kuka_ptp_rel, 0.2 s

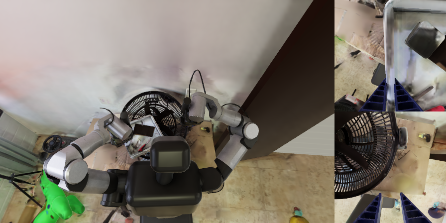R joints -103 -68 45 -113 -109 109 -18, 319 -158 423, 21 2 -98, 9 -100 0, 31. L joints -17 156 12 -135 146 57 24, 245 218 377, 16 8 -98, 44 -90 0, 13. Camera -152 6 1390, 51 -3 -86, -4 -100 2

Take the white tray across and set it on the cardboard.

R: PTP_REL {A1 -4.26, A2 3.02, A3 4.47, A4 2.26, A5 -1.50, A6 -2.01, A7 2.02}
R: GRIP(30.7)
L: PTP_REL {A1 10.45, A2 5.07, A3 11.97, A4 6.66, A5 2.99, A6 -1.91, A7 4.87}
L: GRIP(0.0)
